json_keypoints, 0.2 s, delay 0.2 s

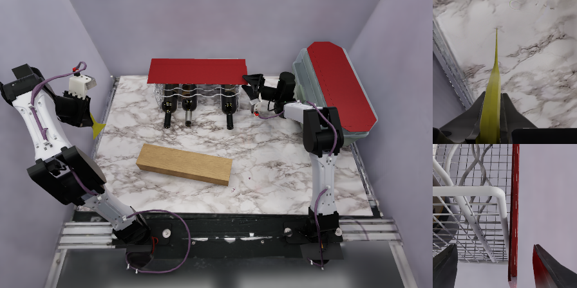R 591 -88 143, 32 95 -6, 2 5 100, 53. L 337 472 228, 49 -22 -84, -41 -91 0, 7. Camera -110 43 852, 49 -1 -87, -1 -100 0
{"right": {"points": [552.9, -201.5, 149.7, 590.0, -89.7, 106.4, 591.8, -86.0, 179.5]}, "left": {"points": [277.4, 498.9, 328.4, 331.1, 459.8, 227.6, 342.1, 484.6, 227.5]}}

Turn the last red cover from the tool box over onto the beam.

{"right": {"points": [549.7, -203.6, 159.6, 587.4, -91.2, 118.2, 586.9, -88.2, 192.2]}, "left": {"points": [277.5, 499.1, 328.5, 332.6, 463.3, 227.6, 340.7, 481.6, 227.5]}}
